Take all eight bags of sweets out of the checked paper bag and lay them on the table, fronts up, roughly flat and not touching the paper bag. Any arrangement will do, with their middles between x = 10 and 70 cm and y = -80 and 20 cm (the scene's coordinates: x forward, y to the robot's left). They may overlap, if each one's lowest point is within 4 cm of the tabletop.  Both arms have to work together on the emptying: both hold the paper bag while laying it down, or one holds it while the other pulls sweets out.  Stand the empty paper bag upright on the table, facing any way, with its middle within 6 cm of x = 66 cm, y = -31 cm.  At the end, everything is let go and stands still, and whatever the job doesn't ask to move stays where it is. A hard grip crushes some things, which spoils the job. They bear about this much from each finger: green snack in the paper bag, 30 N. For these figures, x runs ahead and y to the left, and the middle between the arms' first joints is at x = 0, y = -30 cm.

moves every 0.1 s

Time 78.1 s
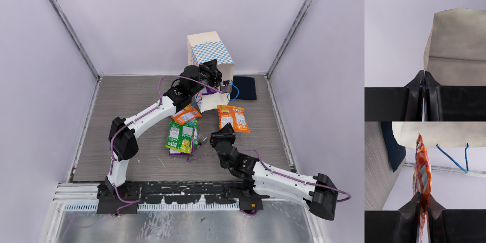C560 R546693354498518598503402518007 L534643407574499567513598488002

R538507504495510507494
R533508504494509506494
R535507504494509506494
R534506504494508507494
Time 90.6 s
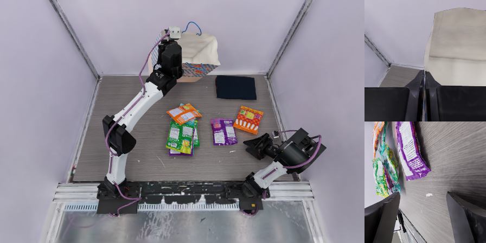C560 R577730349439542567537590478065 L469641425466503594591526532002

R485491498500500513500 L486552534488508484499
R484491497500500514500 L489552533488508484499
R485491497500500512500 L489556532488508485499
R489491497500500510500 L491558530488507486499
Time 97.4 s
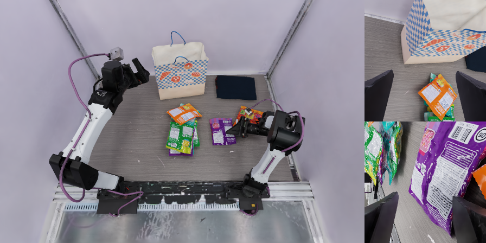C560 R555729366413536534545586525069 L446658401518533593591460497086

R483501498494502503500 L499537477489515487500
R483502500493503504500 L501536476490517485500
R486502500494503503500 L501534479490515488500
R484501501493503503500 L499536476489516487500
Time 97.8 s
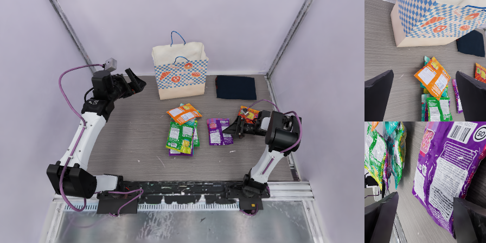C560 R550729367412535533543589518069 L444665394532537587585448490086

R483501501492503503500 L501535474490518485500
R485502500494503503500 L501533476491516487500
R484502501493503503500 L499536473489517486500
R484501502493504503500 L501533471490519485500
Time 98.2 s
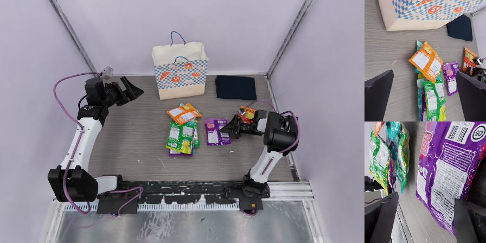C560 R546729368412535533540591511069 L442673387547537580577437485086

R487501501494503502500 L501529475491516487500
R485502501493503503500 L504533470490517486500
R485502503493504503500 L508533466490520485500
R487502502494504503500 L507529470491517488500
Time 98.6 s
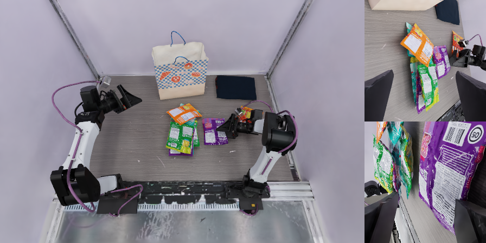C560 R542729369412535532539592504069 L441680380561536571566427481086

R486502502493504503500 L511530467489517488500
R486502502493504503500 L518529463489518488500
R487502502494503503500 L519531462488517489500
R486503501495503503500 L521532459486517489500
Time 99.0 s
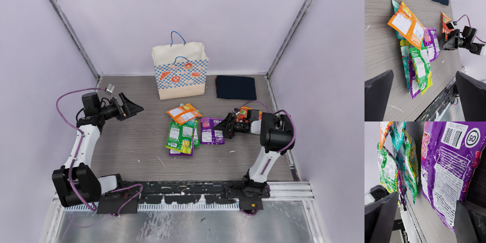C560 R538729370412535532536593497069 L445686372572534560556420478086

R486504501496503502500 L523530458485517489500
R487505500497502502500 L524529458485517489500
R486505500497502502500 L527531454484517488500
R486505501497502502500 L528531452484518488500
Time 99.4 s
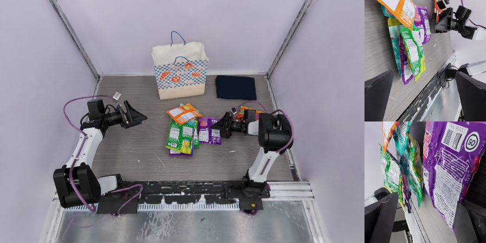C560 R534728371412535533535594494069 L451692362582533547547414479086

R486506500497502501500 L527529454484517488500
R482507500497502501500 L526528456484517488500
R478508500497502501500 L526529456484516488500
R476509500497502501500 L525529458484515488500
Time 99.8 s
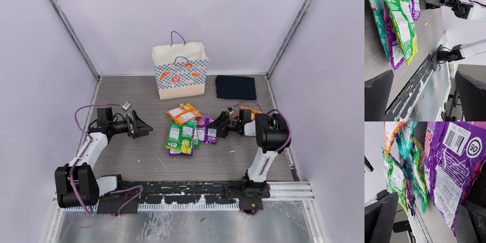C560 R528728372412535532534594492069 L459700351590531532537409482086

R483509501 L522535466484512489500
R492508501 L517536476485508490500
R498507500 L514536484486506491500
R500507499 L509527488489504493500
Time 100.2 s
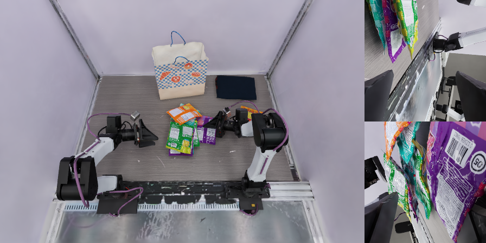C560 R525728373412535532533594490069 L465710344593528522531405490086

R500508498 L507521492491503494500
R500508497 L506518493493502495500
R500507497 L506520492492502495500
R500505498 L505521490490502496500
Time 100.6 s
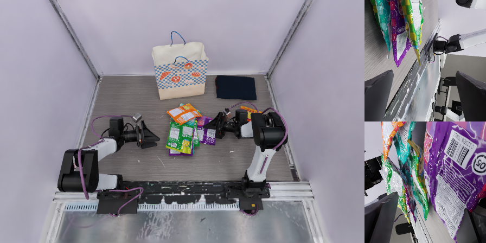C560 R525730372412535533533594489069 L466714345594526523528405491086

R499502499 L504519491491502496500
L503517491492502497500
L503518490491502497500
L503518489491502498500
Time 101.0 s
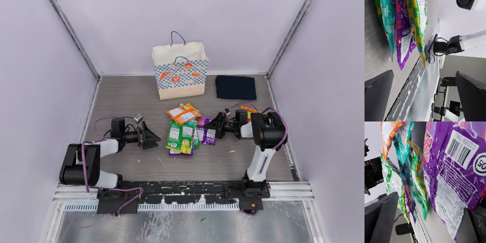C560 R525730372412535534533594490069 L467717346594525523527404492086

L503518488491502498500
L502515488491502498500
L501513488491502498500
L500512488492502499500
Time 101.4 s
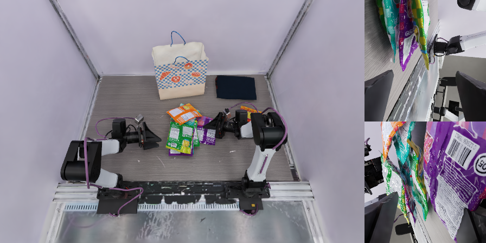C560 R525730372412535534533594490069 L467718346594524523526404493086

L500512487491502499500
L500512487491502499500
L500512487491502499500
L500510488492502499500
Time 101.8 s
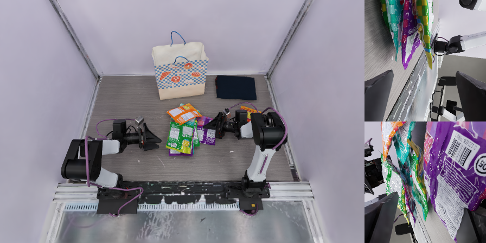C560 R525730372412535534533594490069 L467720345594525522526404496086

L501506491494502499500
L501502494497502499500
L501500496
L500500497
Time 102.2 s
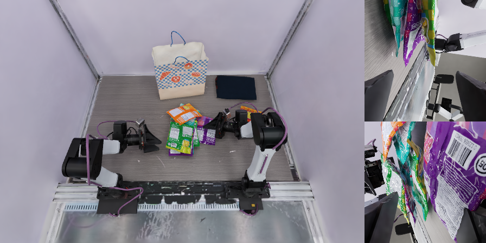C560 R525730372412535534533594490069 L467721343595525520526403500086

hold
hold
hold
hold
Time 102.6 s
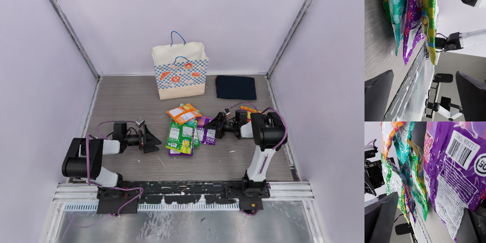C560 R525730372412535534533594490069 L468721343595525519525403500086

hold
R496501501500500500460 L512501497503499500500
R491501503500500500460 L523503495506497500500
R492499503500500500460 L533503497507496500500
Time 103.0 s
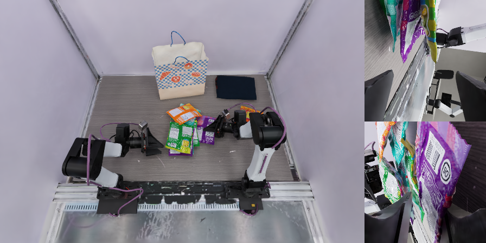C560 R524732372413537532535593488029 L472723337596525515525403499086

R495495505502500501468 L534500510508492500500
R499491507503500502474 L533494525509488499500
R500491507503501502485 L532491531508487499500
R500491507502501502488 L533489533507487498500
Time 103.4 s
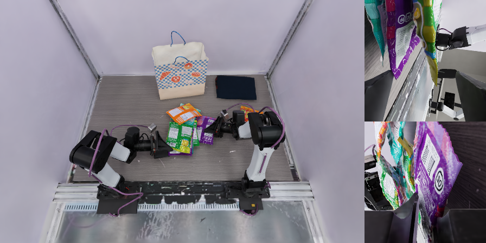C560 R523732371413537532535593489012 L482725336596525515526404497086

R501492507502501502489 L534488535505487497500
R513484504502501502490 L535486538505487496500
R526476501502501501490 L535483539506488496500
R527475499 L527483536506489496500
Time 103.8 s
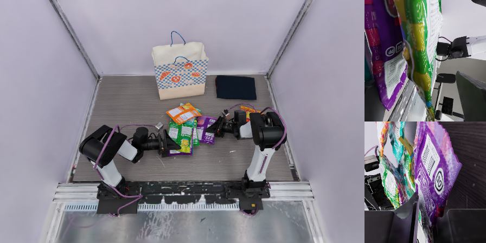C560 R526731372413537533535593486011 L492726339595526518527404499086

R532468497503500501490 L517483532506490496500
R529464493505497502490 L509484528506490496500
R523466491506495503490 L506485525506491496500
R520458491509497503490 L505484523507492496500
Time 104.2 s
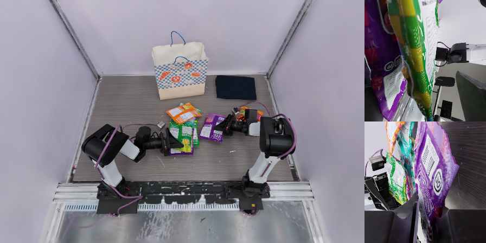C560 R536725372416539538536592485011 L494726341594527520527404500086

R516452491512499503490 L505485522507493496500
R513451491513499503490 L505485521507494496500
R509447493516502502490 L505485519507495496500
R505449491516505501490 L504487515506496496500
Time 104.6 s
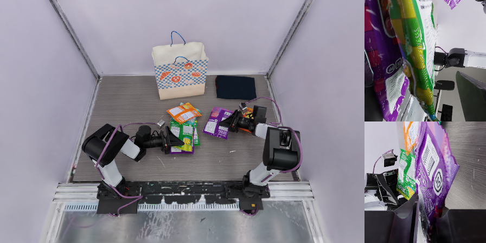C560 R541712371418534545536593495011 L495724344594524524525403498086

R501461491512504502490 L503490511505497497500
R502460494513506501490 L501495505503498498500
R504463501513507500490
R504466501513509500490
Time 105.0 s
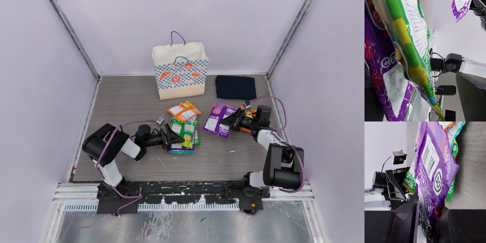C560 R541701369420528553535594504011 L496721347594521528523403495086

R505473502511507500490 L499502498
R505477503510507499490 L499503497
R505481504508506499490 L499503497
R505481503508507499490 L499503498
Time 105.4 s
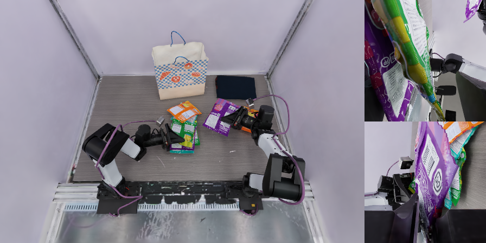C560 R541694369423524558535593508011 L496721347594520528523403495086

R504481502509506499490 L499503498
R504483502509505499490 L499503498
R504485502508505498490 L499502498
R504485502508505498490 L499502498
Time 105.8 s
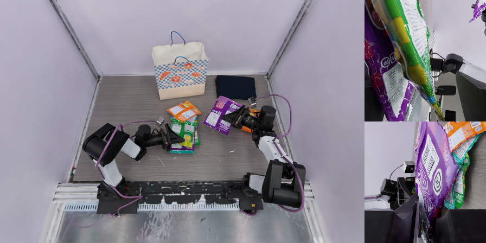C560 R541691369425522562536593511011 L496721347594521528523403495086

R504485502508505498490 L499502498
R504487502507504498490 L499502498
R503491502523499483490 L499502498
R503493502539494467490 L499502498
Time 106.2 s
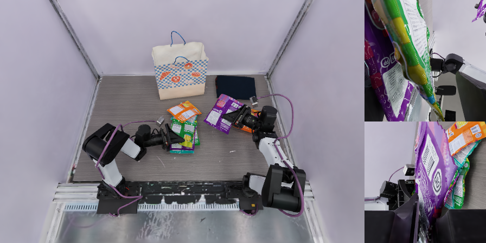C560 R542689368427520565541590518011 L496721347594521528523403495086

R503494502553490454490 L499502498
R503494502561487446490 L499502498
R504495504564486442490 L499502498
R506496505566487440490 L499502498
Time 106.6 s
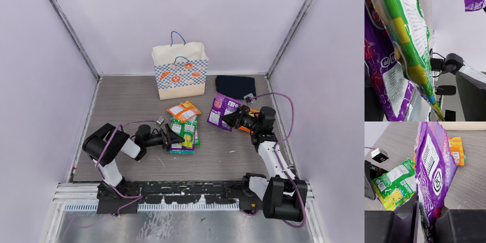C560 R539689366427519565566543561011 L496721347594521528523403495086

R507497506566487439490 L499502498
R508498506566487439490 L500502498
R508501506565488439490 L500501498
R508501506565488439490 L500501498
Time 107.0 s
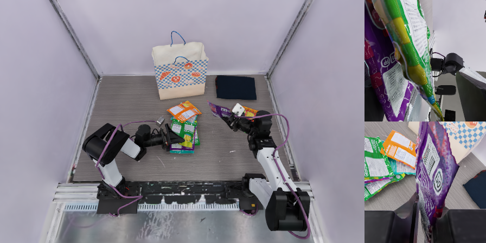C560 R539692365427520566557465574011 L495721347594521528523403495086

R508499505549492455490
R508495506533496470490
R507491507520499484490
R505492505513500491490
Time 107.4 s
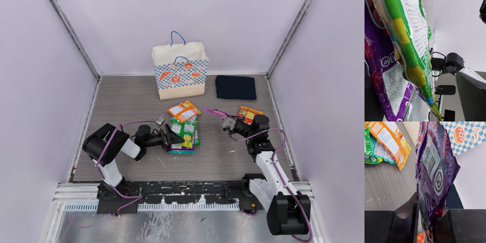C560 R541695366428521567538432562011 L495722346594521527523403496086

R504493503509500494490
R503493503507501496490
R503494502506501497490
R502495502504501499490
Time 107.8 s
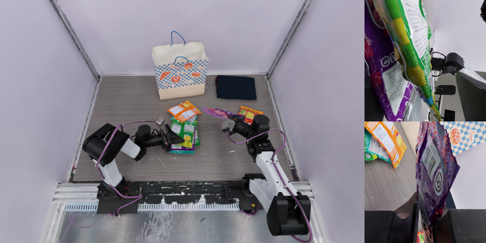C560 R542694366429520568535427558011 L495722346594521527523403496086

R501496501
R501498501
hold
hold
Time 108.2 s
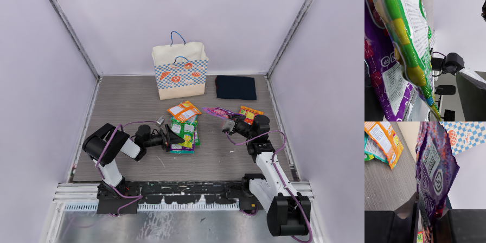C560 R542693367429519568535425557011 L495722346594521527523403496086

hold
hold
hold
R508505501499507498490 L504499511500500500460
R518508502499514495490 L509499521500500500460
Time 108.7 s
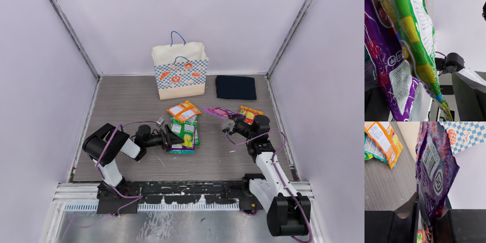C560 R543693367431519570535425555011 L495722346594522527524403497062

R527511503499520492490 L509498520501500500460
R531514503498523490490 L508497518502500499460
R533517504497525489490 L504498511501500500460
R535521504496526488490 L503499509502500499472
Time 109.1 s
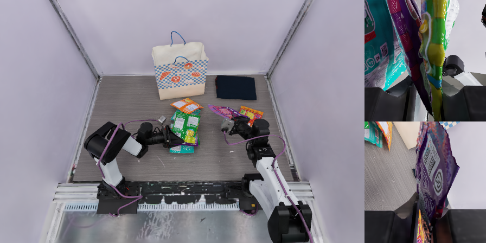C560 R550695368448523582540421547011 L497723349594524526525403499019

R538521504496527488490 L503496510503500499481
R540519504496527487490 L503494510504500498483
R538516503497526488490 L494484502504500498484
R536513503498525488490 L483475493504500498484
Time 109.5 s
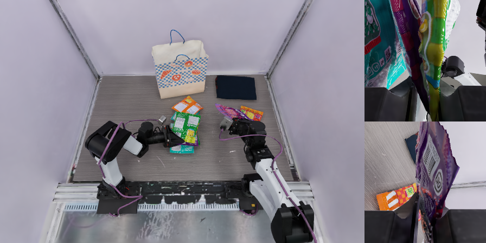C560 R558700369471529591542419540011 L497723350593524526525403500017

R530510502499520490490 L480471488504500498490
R530509502499520490490 L477463482506499499490
R530507503500520490490 L478463477507498500490
R526504503501518491490 L478470477506498502490
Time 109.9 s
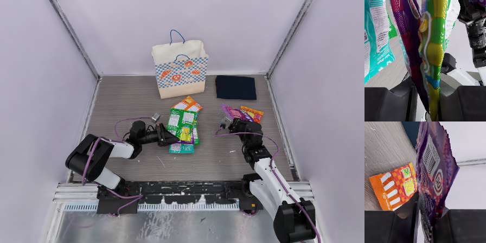C560 R565705370489534593542416535011 L490711346593521530523403494017

R529504504501520490490 L481472482509493504490
R533503504502523489490 L485474488511488507490
R537505504502525487490 L489478493512483509490
R540508503502526486490 L492479497514481510490
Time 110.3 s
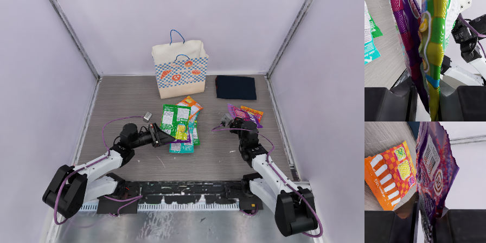C560 R573710371510537592540413530011 L487698342590517540526405482016

R542513503502524486490 L493483501513480510490
R542516503502521486490 L491484508513478510490
R534510503503516488490 L492485513511480508490
R530510503504510490490 L493483516525488514490
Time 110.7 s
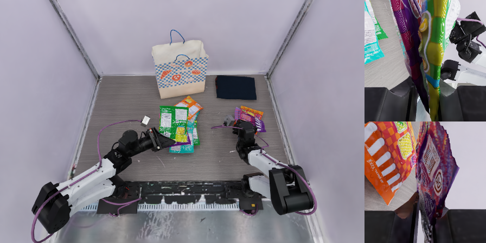C560 R583720371529539587534411529011 L486696339583522552538411477016

R523506504505505492490 L494484517535495520490
R521508505504503493490 L495485514541500524490
R513503505503501495490 L497483511534501518490
R508500507504499495490 L498480509532502515490
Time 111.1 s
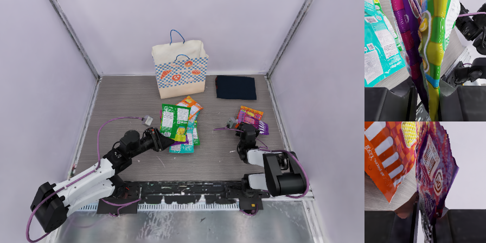C560 R589725371535539585530409529011 L485697340579525556555431453016

R506498508505498496490 L498479509529502512490
R507503506503498496490 L498478510528501511490
R507505504501499497490 L499476509526501509490
R505501504502499497490 L500475509524501507490
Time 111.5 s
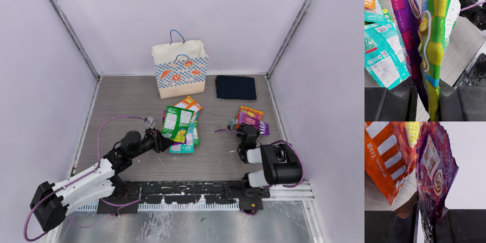C560 R591728371535538586527409530011 L484698341578526556561450439016

R504499505503499497490 L500474508523501506490
R505501504502499497490 L500474508522500505490
R506503503501499497490 L500474508521500504490
R505500503 L501473508518499502490
